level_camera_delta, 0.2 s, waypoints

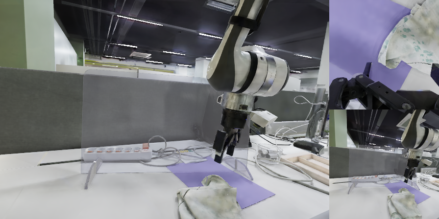R 209 214 511, -8 99 7, -69 0 -73, 88. Camera 341, 1 12 99, 100 -6 0

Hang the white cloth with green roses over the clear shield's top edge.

R496511508502496502500
